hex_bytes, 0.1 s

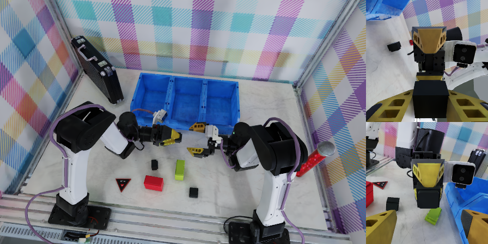R 46 709 411, -99 1 11, 11 -25 96, 71. L -7 709 418, 99 -1 -10, -3 -97 -24, 31. Camera 833, 2 82 57, 100 -2 0

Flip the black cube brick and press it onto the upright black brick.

7FB7FB8348008008003DD7F57F77FF7F57F6806BEC
